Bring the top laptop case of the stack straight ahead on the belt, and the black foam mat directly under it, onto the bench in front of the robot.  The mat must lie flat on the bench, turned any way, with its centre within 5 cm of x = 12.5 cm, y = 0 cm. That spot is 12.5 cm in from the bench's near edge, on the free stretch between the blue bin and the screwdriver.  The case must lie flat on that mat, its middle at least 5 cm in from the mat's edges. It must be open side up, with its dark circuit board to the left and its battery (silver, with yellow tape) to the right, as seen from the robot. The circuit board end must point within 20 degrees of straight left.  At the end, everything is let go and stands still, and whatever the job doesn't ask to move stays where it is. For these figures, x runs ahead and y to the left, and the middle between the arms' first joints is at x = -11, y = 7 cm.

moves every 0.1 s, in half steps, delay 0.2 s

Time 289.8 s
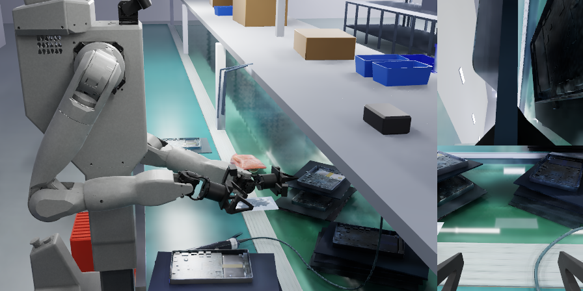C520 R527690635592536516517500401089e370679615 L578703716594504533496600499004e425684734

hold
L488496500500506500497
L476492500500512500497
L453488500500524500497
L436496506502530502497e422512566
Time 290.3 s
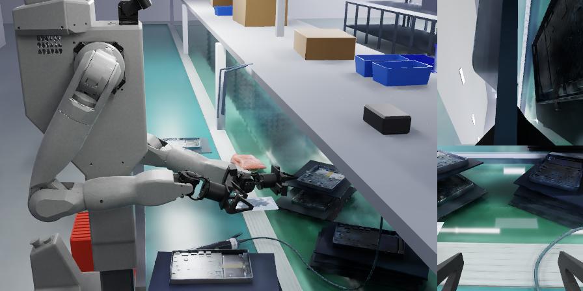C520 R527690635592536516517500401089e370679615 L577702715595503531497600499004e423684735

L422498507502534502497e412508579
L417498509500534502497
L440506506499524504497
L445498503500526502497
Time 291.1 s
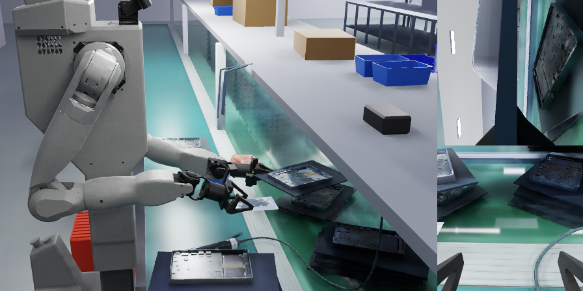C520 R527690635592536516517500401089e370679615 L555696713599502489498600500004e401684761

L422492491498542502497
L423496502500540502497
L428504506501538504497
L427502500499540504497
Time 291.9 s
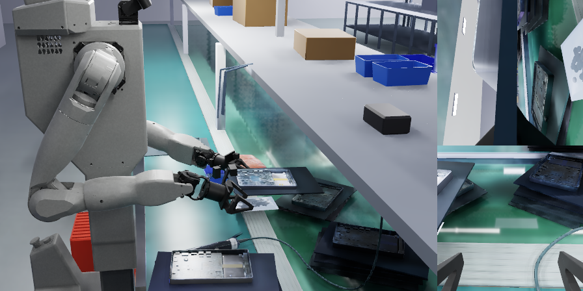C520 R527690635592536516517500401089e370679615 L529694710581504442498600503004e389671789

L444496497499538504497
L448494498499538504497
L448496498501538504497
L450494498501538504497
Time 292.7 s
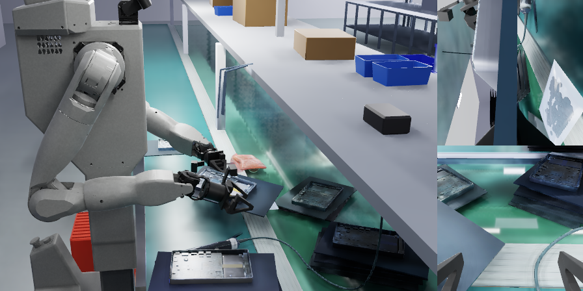C520 R527690635592536516517500401089e370679615 L504695705536512407497599511004e393659804

L459492489501536504497e548468528
L460490487502536502497e558464530
L466486484502538498497e563470523
L462490482504542499497
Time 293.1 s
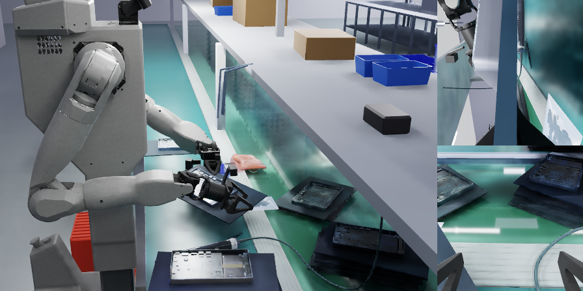C520 R527690635592536516517500401089e370679615 L494696702511514402499599514004e399656807

L474486475502540498497
L473486465498538498497e599456514
L470488461498542498497e618446511
L462496457503548494497e637438504
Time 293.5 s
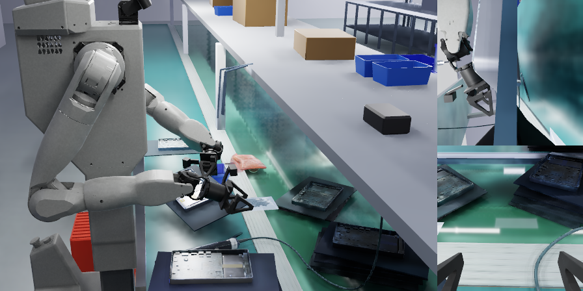C520 R527690635592536516517500401089e370679615 L485696697483518403506598517004e412650810

L463508455505550495497e641442495
L467514454503550492497e641450483
L480534464505540495497e627458478
L490552476505530497497e610468473
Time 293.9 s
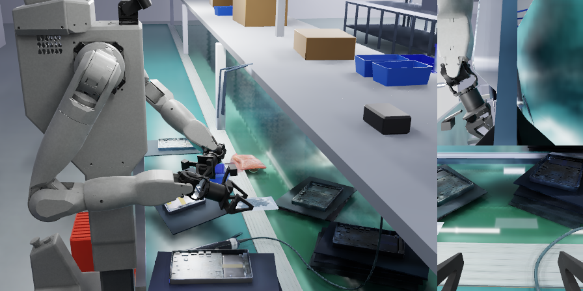C520 R527690635592536516517500401089e370679615 L480698693469520407510598518004e422646810

L510562486507520497514e594478471
L530560493507510495505e574486472
L539542494507502495500e549494476
L533530495511496496514
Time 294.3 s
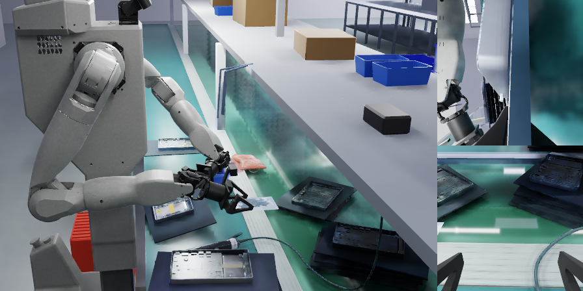C520 R527690635592536516517500401089e370679615 L477706689455523413514597518008e436643807

L519528497514494498517
L508532499514496500511
L506526499510496502500
L505524497512496500520
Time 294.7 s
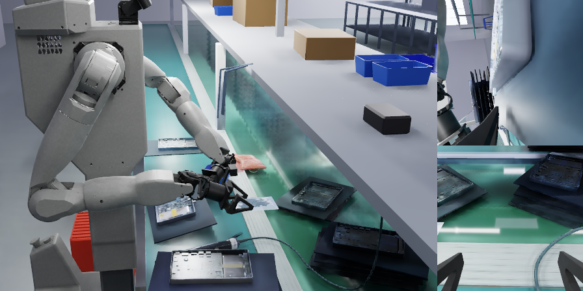C520 R527690635592536516517500401089e370679615 L482711688456531415518595525024e442642804

L501522494514496500520e508494499
L499518494516496499512e510492500
L503516494516496499500
L501510494508496501500
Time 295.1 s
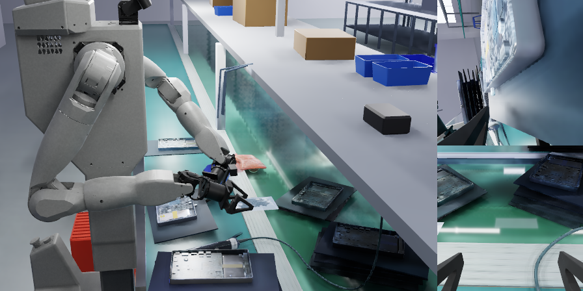C520 R527690635592536516517500401089e370679615 L483715688458538418520592533043e443642804

L501504496
L500504500
L502506500
L500506500
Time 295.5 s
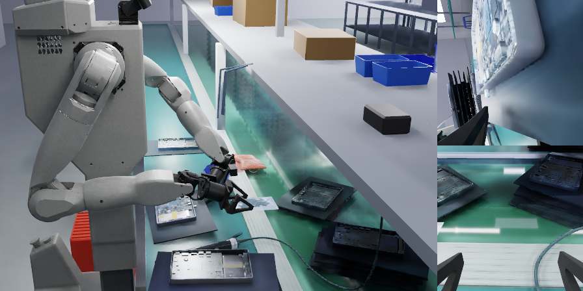C520 R527690635592536516517500401089e370679615 L483716687459542419520591537044e443642804

L500504500
L502506500
hold
hold
hold
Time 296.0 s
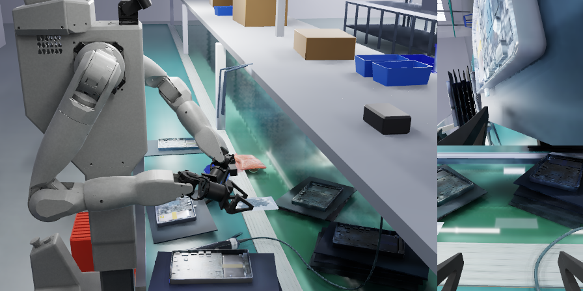C520 R527690635592536516517500401089e370679615 L483716687459542419519591538044e443642804

L508502511502500498500
L515502519
L525502531
L534502538502496498500
L542494543502490498500
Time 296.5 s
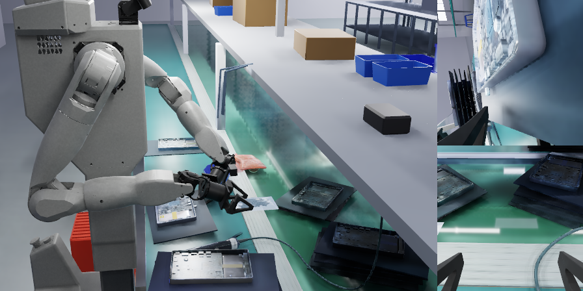C520 R527690635592536516517500401089e370679615 L484716687459541419519591537044e444642804

L540486543502486500500
L529458535502482500500
L518432527504478499500
L505420519500480498500
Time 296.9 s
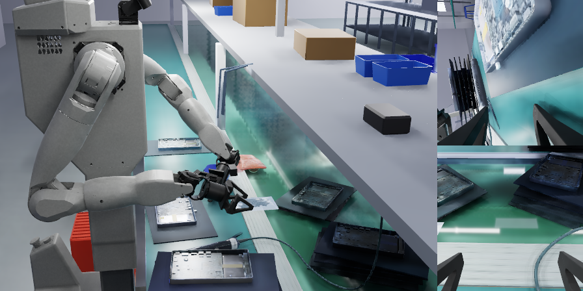C520 R527690635592536516517500401089e370679615 L492714694465542416516591539044e442639807

L501432516500484498500e477454543
L500468512502492498500e492468523
L501492508
L501504504
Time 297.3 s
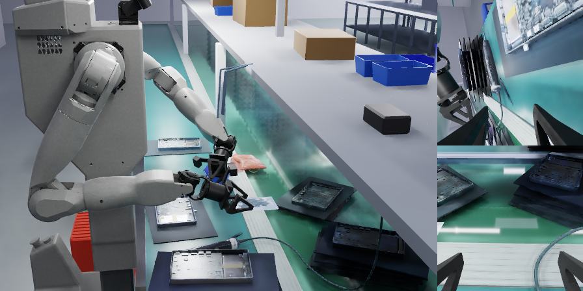C520 R527690635592536516517500401089e370679615 L494699696476541412511591540044e437633814

L499506504
L499506504
L497508504
L498506502
hold
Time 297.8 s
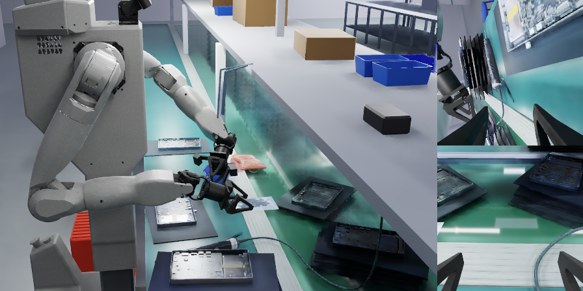C520 R527690635592536516517500401089e370679615 L495698697477542412512591540044e437631815

hold
hold
hold
hold
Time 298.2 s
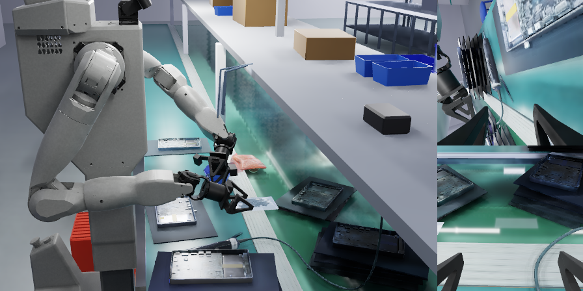C520 R527690635592536516517500401089e370679615 L495698697477542412512591541044e437631815

hold
hold
hold
hold
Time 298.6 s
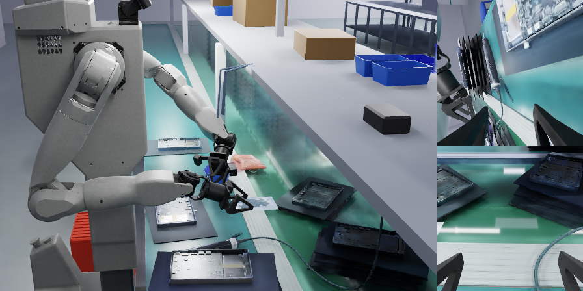C520 R527690635592536516517500401089e370679615 L495698697477542412512591541044e437631815

hold
hold
hold
hold
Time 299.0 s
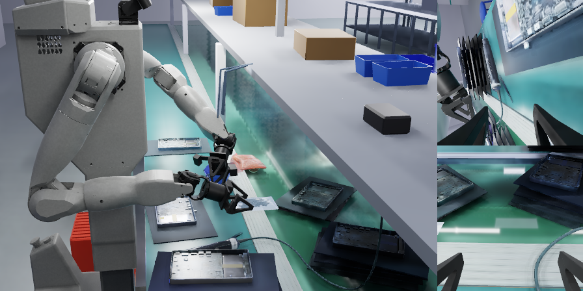C520 R527690635592536516517500401089e370679615 L495698697477542412512591541044e437631815

done
